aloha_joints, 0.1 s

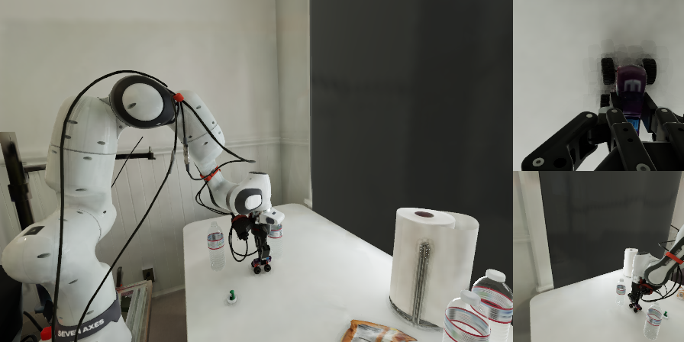R joints -10 17 20 -135 -14 151 29, 500 106 41, -1 0 -100, 12 99 0, 24. Camera 228 -561 533, 37 91 -19, 92 -38 -5
[-0.171, 0.295, 0.354, -2.353, -0.244, 2.630, 0.513, 0.28]

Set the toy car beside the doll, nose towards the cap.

[-0.197, 0.199, 0.373, -2.393, -0.171, 2.584, 0.509, 0.00]
